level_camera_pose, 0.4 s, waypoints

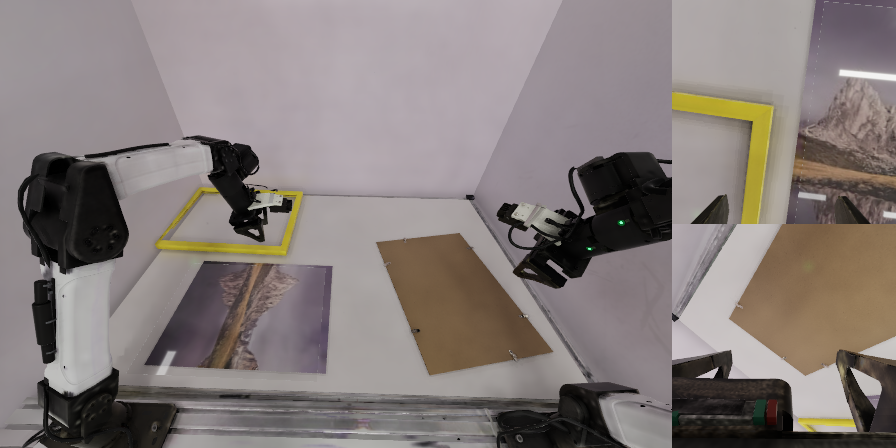R 392 361 330, -4 88 48, -67 33 -66, 90. L -195 458 502, 30 95 7, 7 5 -100, 62. Camera 590, 1 66 76, 100 -1 0
R598590332496588548433533434090 L451615376530595507507505400062

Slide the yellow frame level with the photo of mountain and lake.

R598590332496588548433533434091 L425621382506600499499499400057
